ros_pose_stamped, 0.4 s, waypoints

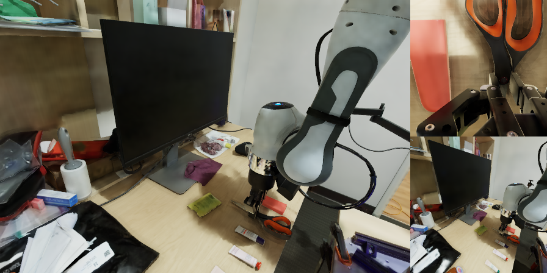R 357 -92 22, -2 0 -100, 6 100 0, 20. Camera 248 398 507, 47 -76 -45, -82 -56 8
pose: {position: {x: 0.3570, y: -0.0924, z: 0.0221}, orientation: {x: -0.030, y: -1.000, z: -0.001, w: 0.009}}
gripper: {position: 0.0197}

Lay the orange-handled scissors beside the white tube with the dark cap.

pose: {position: {x: 0.3698, y: -0.0934, z: 0.0161}, orientation: {x: -0.030, y: -1.000, z: 0.002, w: 0.001}}
gripper: {position: 0.0393}
